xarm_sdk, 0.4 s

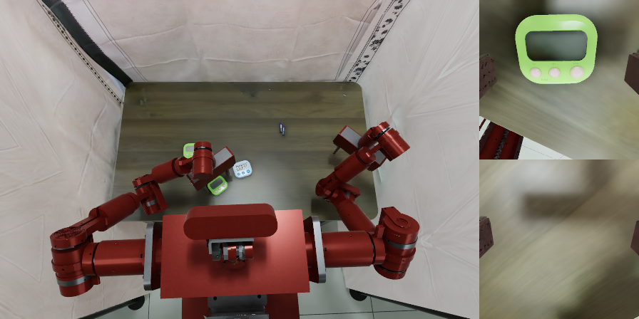R 322 -417 91, 2 -1 -100, -69 -72 -1, 94. L 266 64 60, -9 -6 -99, 58 -81 0, 89. Camera -16 -18 1202, 30 0 -95, -4 -100 -1
right.set_servo_cartesian([321.8, -416.9, 91.5, -179.7, -1.6, -43.7])
right.set_gripper_position(849)
left.set_servo_cartesian([265.8, 63.7, 59.5, -179.9, 6.0, 35.4])
left.set_gripper_position(806)

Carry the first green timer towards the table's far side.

right.set_servo_cartesian([321.8, -416.9, 91.4, -179.7, -1.5, -43.8])
left.set_servo_cartesian([262.1, 62.2, 45.0, -180.0, 6.1, 36.1])
left.set_gripper_position(796)
